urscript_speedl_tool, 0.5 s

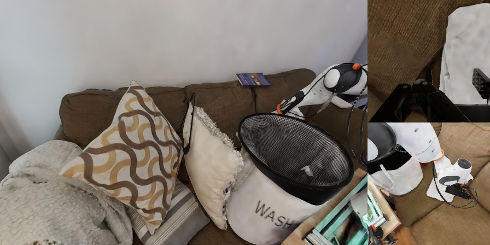R 671 794 964, 1 100 0, -56 0 -83, 58. Camera 857, 4 56 83, 100 -7 0

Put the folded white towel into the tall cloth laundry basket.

speedl(in_tool([0.001, 0.002, 0.000, 0.00, 0.00, 0.00]), a=5)
rq_move(89)
